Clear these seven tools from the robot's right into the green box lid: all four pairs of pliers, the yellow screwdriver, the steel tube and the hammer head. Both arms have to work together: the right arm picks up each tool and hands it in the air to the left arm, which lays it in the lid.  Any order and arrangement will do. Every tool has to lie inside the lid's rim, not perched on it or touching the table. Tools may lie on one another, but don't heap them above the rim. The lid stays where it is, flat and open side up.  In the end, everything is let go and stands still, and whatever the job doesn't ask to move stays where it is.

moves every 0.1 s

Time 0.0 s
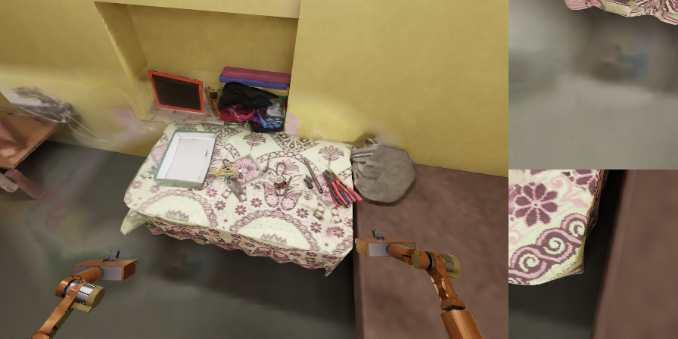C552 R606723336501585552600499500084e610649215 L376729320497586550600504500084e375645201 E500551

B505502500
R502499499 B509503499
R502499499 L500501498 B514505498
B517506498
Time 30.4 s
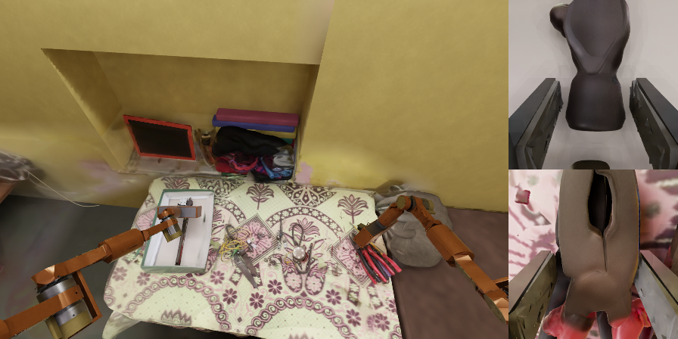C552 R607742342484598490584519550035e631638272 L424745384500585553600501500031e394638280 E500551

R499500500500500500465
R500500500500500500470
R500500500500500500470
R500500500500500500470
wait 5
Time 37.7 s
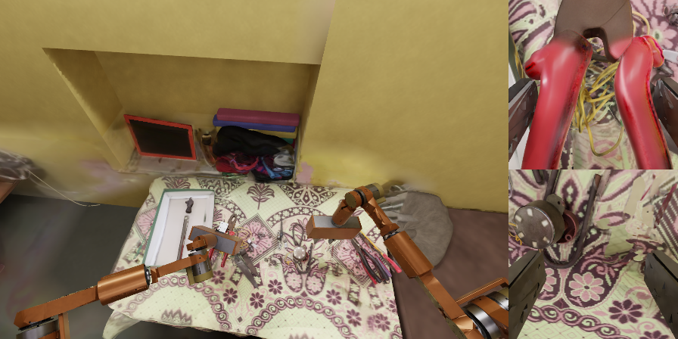C552 R564717336493600499600507505046e613645264 L470717343514588545595500470053e390645264 E500551

R559514512500479502500 L455497550500485500490e497495514
R559514513500479502500 L456497550500486501490e499495515
R559515513500480501500e532491504 L457504548499486500490
R558515513500480501500e528490505 L457509548499487500490
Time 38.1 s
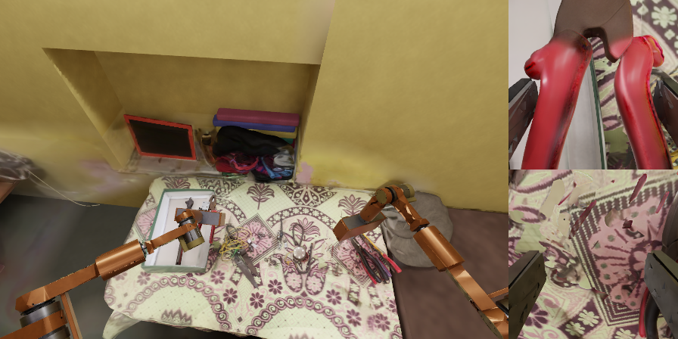C552 R589723340491600496592510537046e628642266 L452719363504589546600500490053e389642271 E500551

R549523510500484502500 L463522540500491500490
R542531509500489501500 L470533533500494500490
R526530505500494500500 L480530521500497500490
R513524503 L488524512
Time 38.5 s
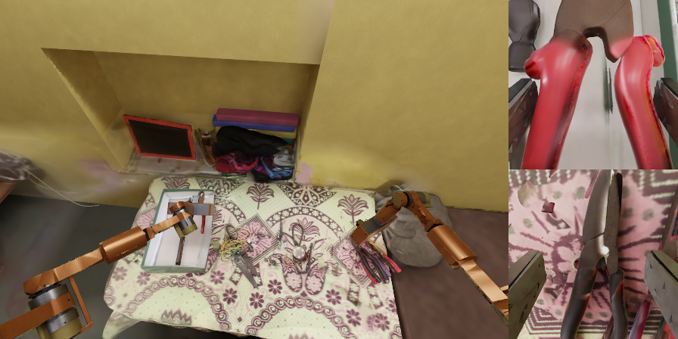C552 R605735343491599495586510550046e633639269 L440731375501589546600500498053e391639277 E500551

R504513502 L496512505
R500503501 L500502502
hold
hold
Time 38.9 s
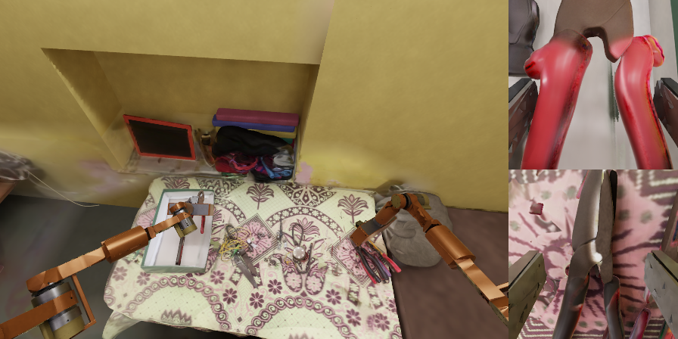C552 R605737343491599495586511550046e632639270 L439732376501589546600500498053e393639278 E500551

hold
R500504498 L499509499500499500490
R500508496 L498518498
R499511496 L499522498
R499513499 L500522500
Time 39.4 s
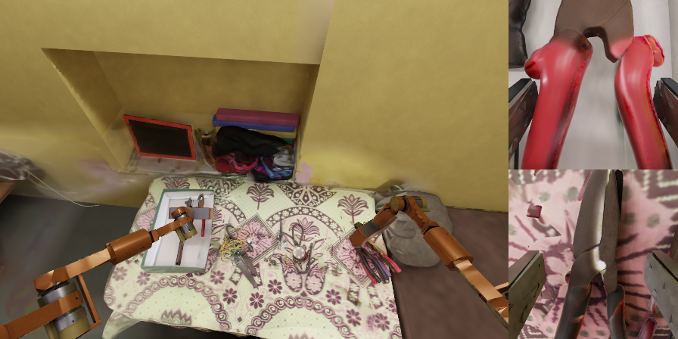C552 R605741343491599495586511550046e631639270 L439740376500589546600500499053e396639278 E500551

R499512499 L500517500
R499510499 L501512500
R499507500 L501508500
R499505500 L501505501
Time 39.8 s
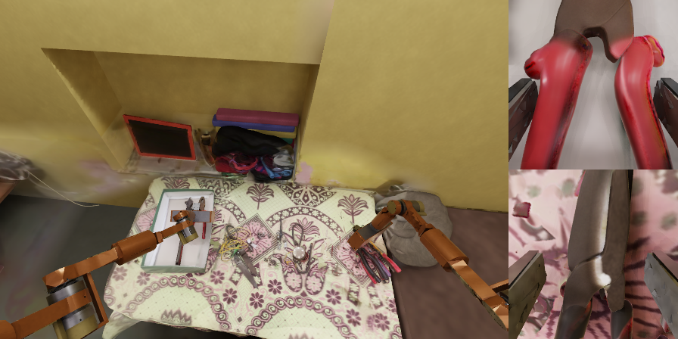C552 R604744342491599495586511550046e630640270 L439745375500589546600500499053e400638279 E500551

R499502500500501500460 L501502501500499500514
R499501500500501500460 L500500501500499500506
R500500500500500500474
R500500500500500500474
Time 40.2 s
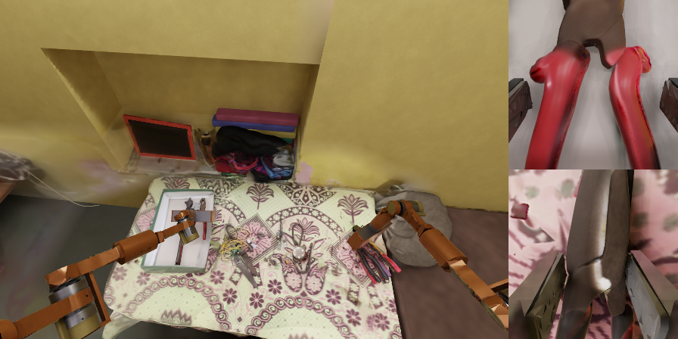C552 R604745342491599495586511550027e629640270 L439745376500589546600500500060e401638280 E500551

R500500500500500500474
hold
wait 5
R500493500 L500490500
R500486500 L500480500
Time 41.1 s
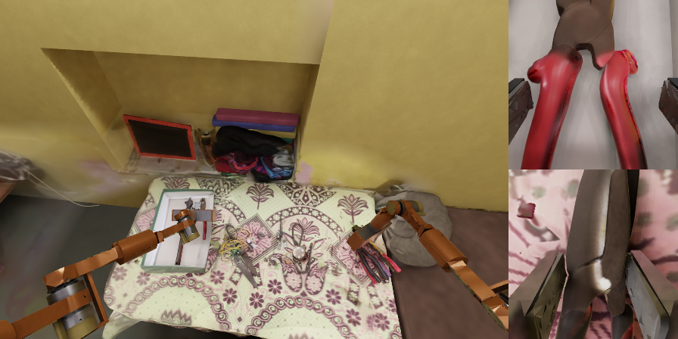C552 R603744342491599495586511550027e630640270 L441742376501588547600500500059e399638279 E500551

R499471500 L500464500
R499458500 L499452499
R484452497500507499490 L504443494500502500521
R468451493500513499490 L510439489500504500521
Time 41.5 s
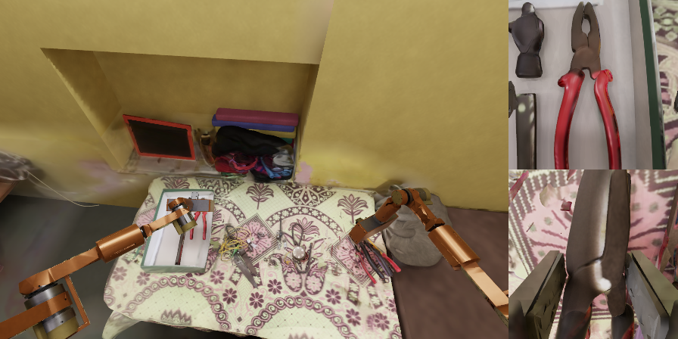C552 R602729342492600495589510545027e634639267 L441723376501588547600500498074e389639277 E500551

R451468489500517499490 L522449475500507500505
R442485488500521498490 L532461464501510500500e497509480
R436493486500522498490 L540479455501513500500e504511474
R435495486500522498490 L544492451500513499500
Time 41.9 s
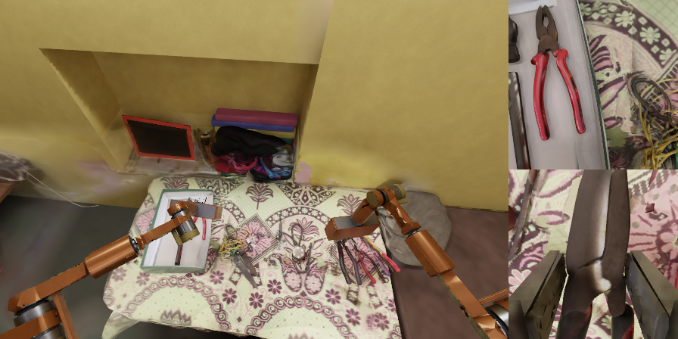C552 R579720337493600497598507516027e622644264 L453706363507588548599500485080e386642270 E500551

R436497487500522498490 L545499449500514500500
R435497487500521499490e444507490 L546499450501514500500
R435496486500521498490e442504489 L546499449500514499500
R435496486500522498490 L545499449500514499500
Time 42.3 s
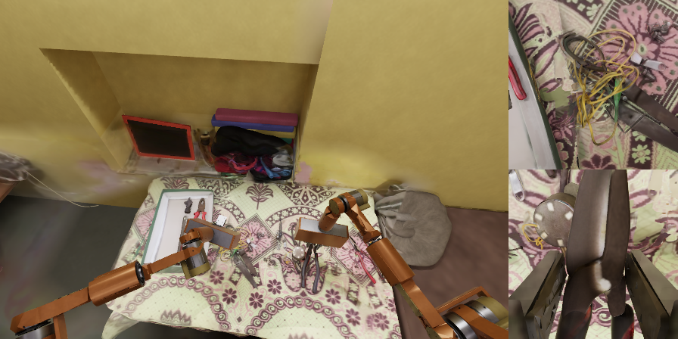C552 R549718331497600499598503478027e597647260 L475706338519587545593500462080e390646260 E500551

R435496486500522498490 L545500449501514500500
R436496486500522498490 L546500450501514500500e517505480
R439496487500520499490 L543499453500513500500
R443496488500518499490 L540499456500512499500
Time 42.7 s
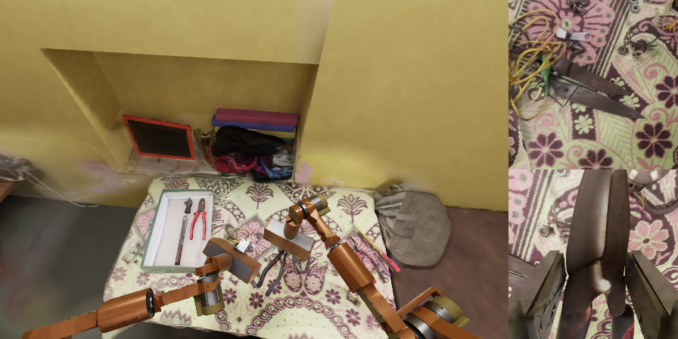C552 R523717325499600500585501448027e576644258 L493706318527587541583500445080e396648253 E500551

R457497491500514499490 L530499468500509499500
R468497494500510499490 L522499476500507500500
R485499497500505500490e493496506 L511499488501503500500
R496499500e502499505 L502500497
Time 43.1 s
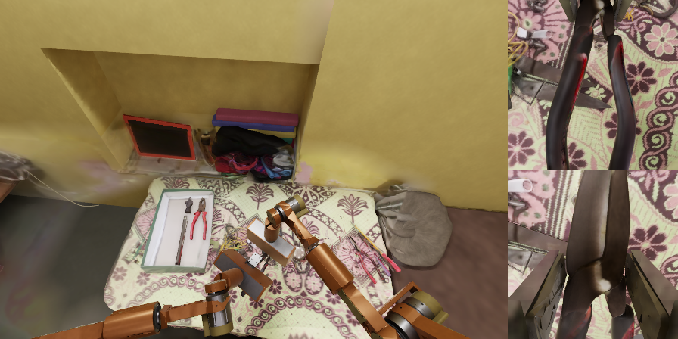C552 R512717323499600500578500438027e567641259 L501705309531587539578501438080e400648251 E500551

R501500502 Le498499504
Le498499505
hold
hold
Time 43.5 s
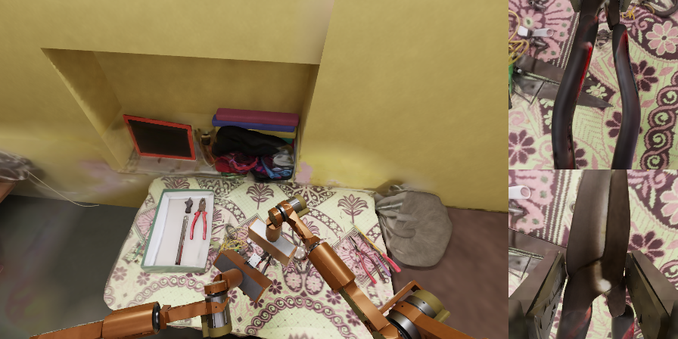C552 R513717323500600500578500437027e568641259 L500705309530587539578501438080e399648252 E500551

hold
L504507504
L508515508
L509522511500500500491
L511525512500500500491
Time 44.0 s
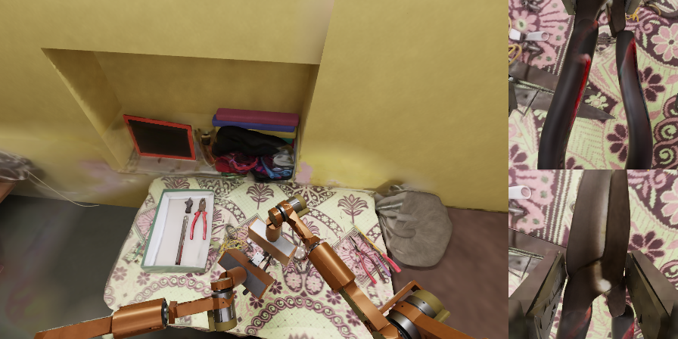C552 R513717323500600500578500437027e568641259 L503713313530587539578501438074e402647254 E500551

L508518509500500500494e507496514
L506512506e503496514
L502505505500500500460
L500501502500500500460
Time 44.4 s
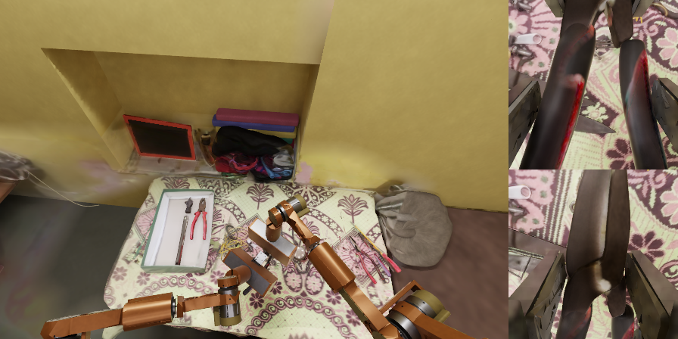C552 R513717323500600500578500438027e568641259 L506717315530587539578501438050e404646257 E500551

L500500501500500500460
L500500500500500500460
L500500500500500500460
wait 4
R500500500500500500518
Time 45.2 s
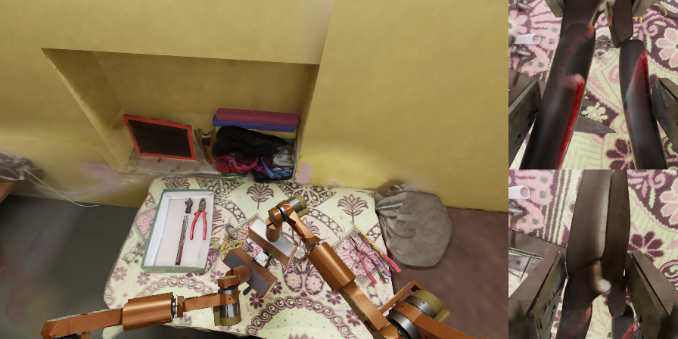C552 R513717323500600500578500437030e568641259 L506717315530587539578500438050e404646258 E500551

R500499500500500500518
R500499500500500500511
hold
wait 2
R501487501
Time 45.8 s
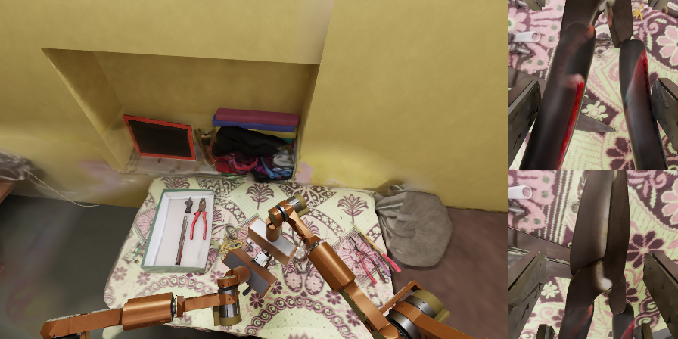C552 R513715323500600500578500437045e569641260 L505718314530587539578500438050e404646257 E500551

R502474503
R523476505500493500500 L494500495
R544483507500486500500 L488499489
R558499508500483499512e550513504 L474500498500496500490e476502497
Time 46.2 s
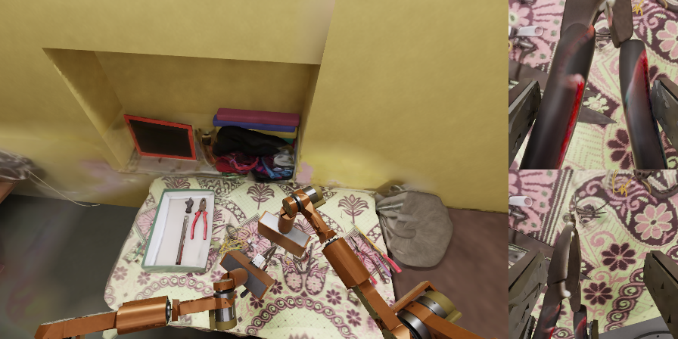C552 R523707326499600500586501449049e577643260 L502717312531587539579500438050e400647256 E500551

R562511507500482499512e554512502 L462500509500492500490e471501499
R563515506500482500500 L453500524500489500490
R564516505500481500500 L449500533499487500490
R564515505500481499500 L447500537499487501490
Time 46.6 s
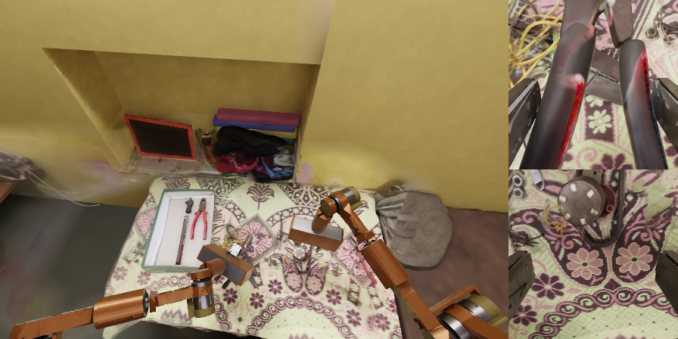C552 R550713328499600500597501476057e599647260 L482717323523587543588500452050e389647257 E500551

R564515506500481499500 L448499538499487501490
R564515506500481499500 L448499538499486500490e482498500
R562514505500481500500 L449499537500486500490e484499499
R563515506500481500500 L448500536500486500490
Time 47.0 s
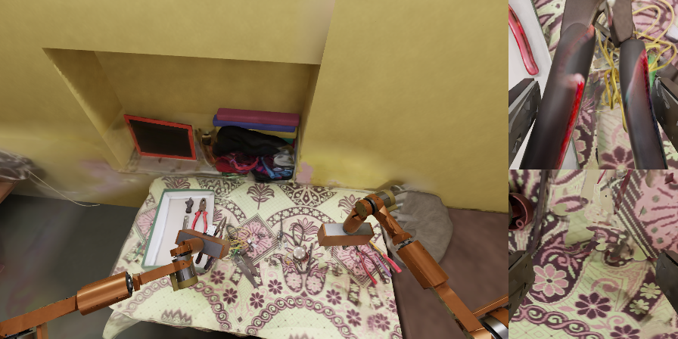C552 R576719331499600500600501506057e620646259 L461717339514588546596500471050e381645258 E500551

R565515506500481499500 L448500537499487500490
R564516505500482499500e538491494 L448499538499487501490
R563517505500482500500e535491494 L448499538500486501490
R549529504500487500500 L448499538500486500490
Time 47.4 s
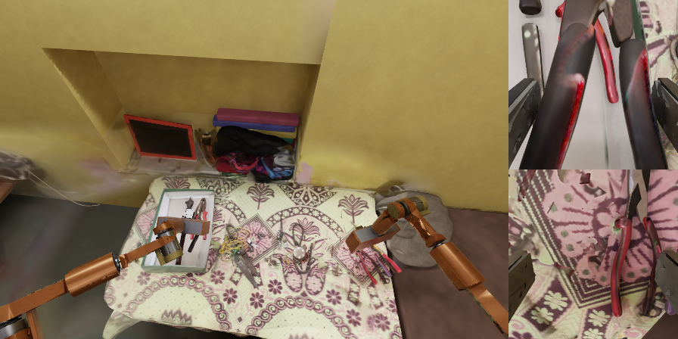C552 R601727333500600500594500533057e635643257 L439717355504588547600500491050e375643263 E500551

R538539503500492499500 L448499538499487500490
R522534501500497499500 L449505537499488500490e497496511
R510526501 L450512536500488500490e501496511
R503514500 L459524529500491500490
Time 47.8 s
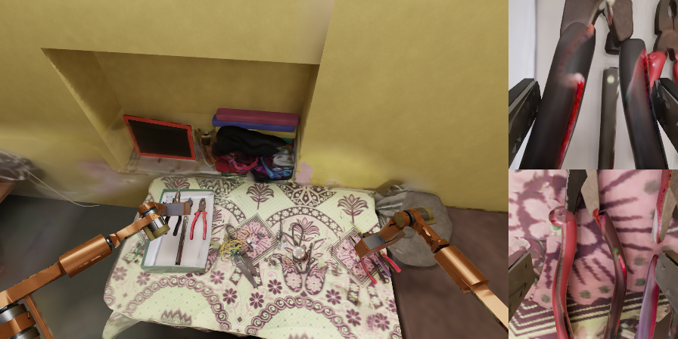C552 R611740333501600500593499537057e637642257 L417721370496589546600500509050e373641268 E500551

R500504500 L467533524500495500490
L478530516
L487523509
L496512504
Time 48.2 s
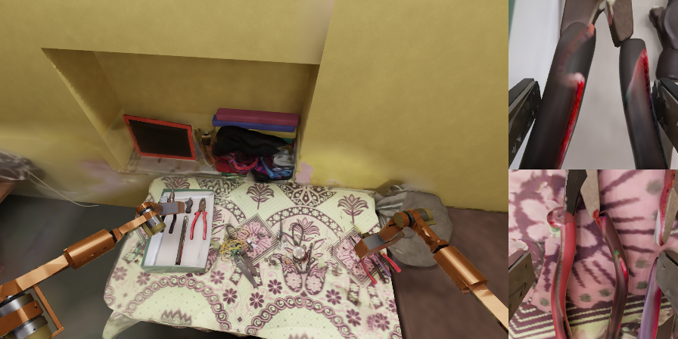C552 R611740333501600500593499537057e637642257 L409732376494589546599500512051e375640272 E500551

L498503501
hold
hold
hold
R500504499500497500500 L501508499500499500490
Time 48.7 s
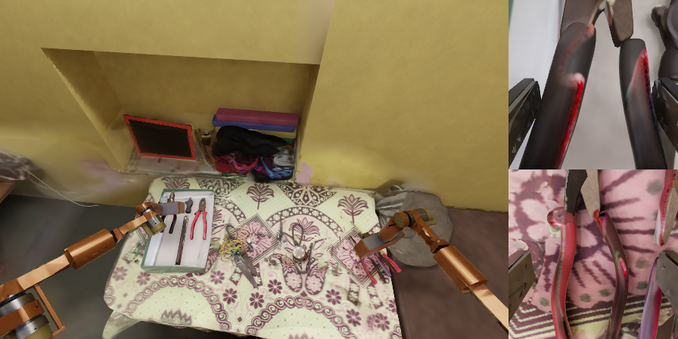C552 R611741333501600500592499538057e637642257 L409733376494589546599500512051e376640272 E500551

R500509498500495501500 L501517499499498501490
R500512499500497501500 L501521499
R500513500 L500521501
R499512500 L501517501
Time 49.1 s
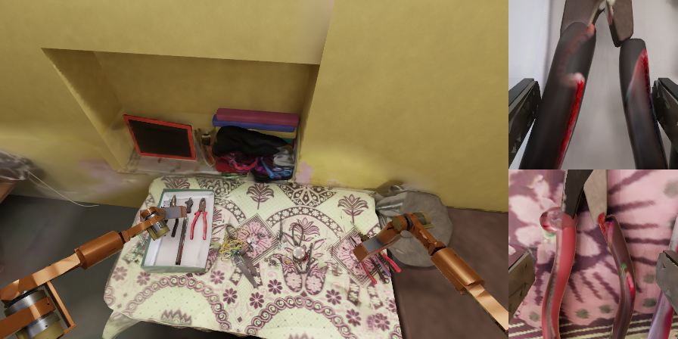C552 R610745333500600500591500542057e636642258 L409742376493589545599501514051e381640274 E500551

R499510500 L501513500
R500507500 L501508500
R500505500 L500505500
R500503500500500500460 L500502501501500500514
